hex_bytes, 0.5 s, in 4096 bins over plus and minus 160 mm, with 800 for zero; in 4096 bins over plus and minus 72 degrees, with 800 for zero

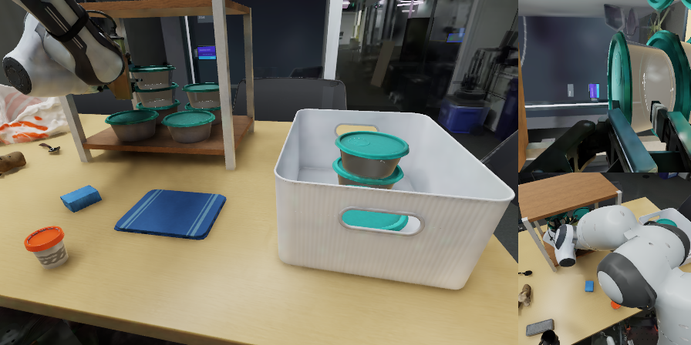R -372 107 879, 26 11 96, -3 99 -11, 34. Camera 338, -1 46 89, 100 2 0

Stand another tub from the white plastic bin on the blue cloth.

83085841A7DF8628149E4
